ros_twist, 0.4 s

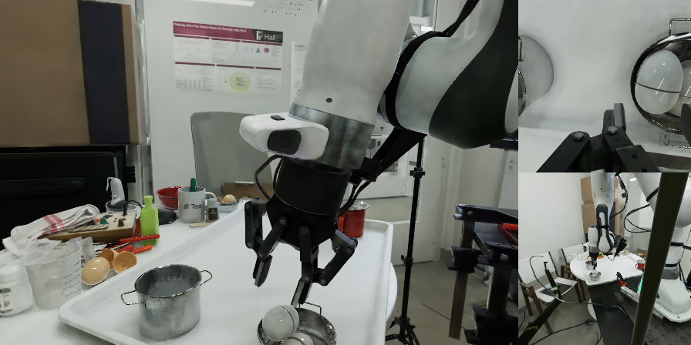R 445 183 108, 26 -1 -97, -96 6 -26, 46. Camera 330 511 309, 39 -90 -17, -92 -40 0

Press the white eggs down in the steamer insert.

twist: {linear: {x: -0.010, y: 0.015, z: -0.045}, angular: {x: 0.00, y: -0.01, z: -0.01}}
gripper: {position: 0.046}
